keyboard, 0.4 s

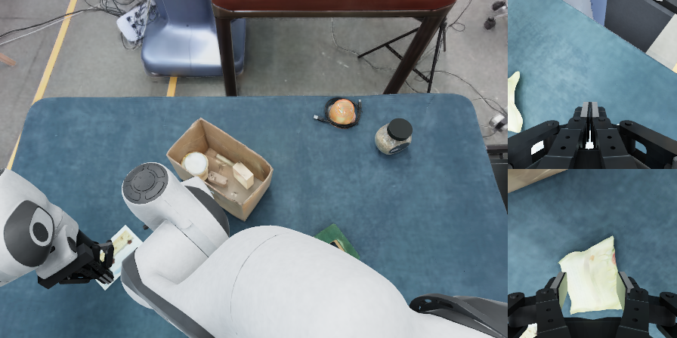R -171 765 161, -3 100 -1, 58 1 -82, 46. L -339 761 60, 28 89 -36, -80 1 -60, 1. Camera 866, 0 92 39, 100 0 0

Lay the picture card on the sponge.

R> a52 f6 w12 q5 L> a45 f6 s4 q6 x1
